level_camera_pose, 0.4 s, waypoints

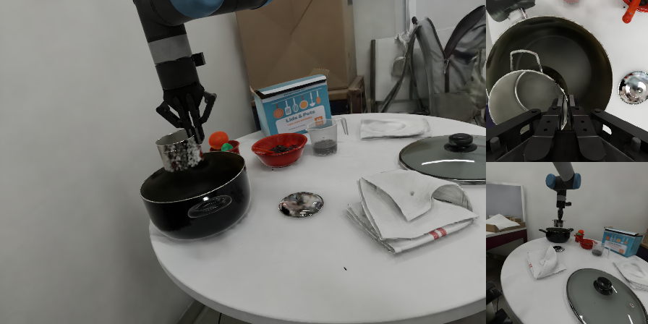R -141 172 610, 0 100 0, 100 0 -5, 5. Camera 365, -9 38 92, 98 22 0
R465543402500600500600500495005

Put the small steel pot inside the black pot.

R465561402500600500600500495000
